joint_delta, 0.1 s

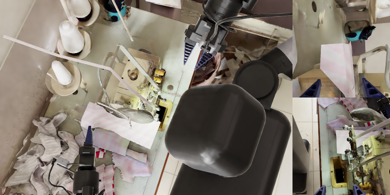R joints 86 -74 -91 -132 29 -73 -6, 165 -270 369, 10 69 -71, 99 -1 13, 34. L joints -50 43 -89 -67 41 -39 -12, 423 0 92, 45 -88 -18, -1 -21 98, 50. Camera 140 131 1275, 11 -27 -96, -92 -39 0

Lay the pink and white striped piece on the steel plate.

R500500500500500500500501 L524563499444494482510501
